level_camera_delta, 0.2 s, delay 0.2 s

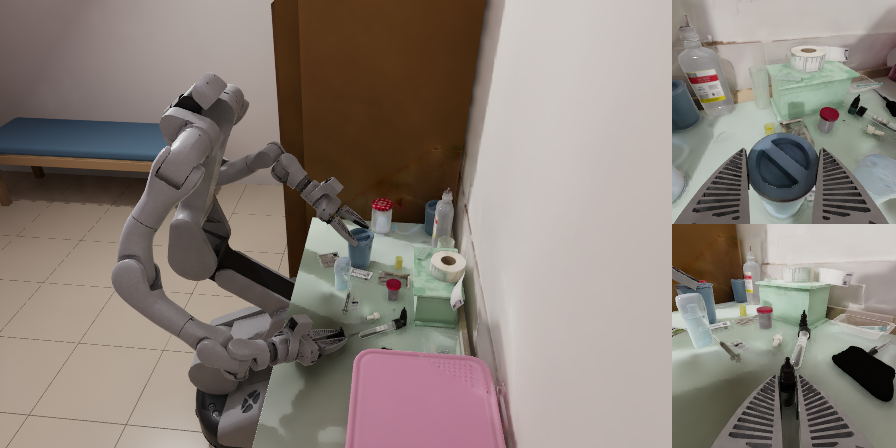R 13 1092 1018, 75 38 55, 59 0 -80, 20. L 80 994 1391, 74 59 -32, -40 0 -92, 92. Camera 1122, 0 56 83, 100 0 0

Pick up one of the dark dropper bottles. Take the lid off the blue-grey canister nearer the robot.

R492449495500500500491 L499466500499500497490
